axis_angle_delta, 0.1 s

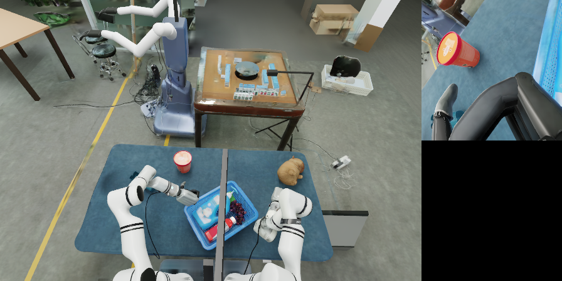R 411 -347 153, 21 9 -97, 85 -50 14, 66, tips 0 80 137, -11 136 157, -15 76 85, -31 80 76, -49 80 72. L 448 105 176, 72 -4 -69, -55 -64 -54, 91, tips 7 68 140, 20 150 142, 24 82 98, 35 81 74, 51 81 66. Camera -63 19 1266, 62 -1 -79, 1 -100 3

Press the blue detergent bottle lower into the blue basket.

right position: 0.0 0.0 0.0; gripper: 7.2; thumb: 0.0 0.1 0.0; index: 0.0 -0.1 0.0
left position: 0.2 1.9 0.4; rotation: -0.25 -0.82 0.52 0.2; gripper: 9.6; thumb: 0.0 0.0 0.0; index: 0.0 0.0 0.0
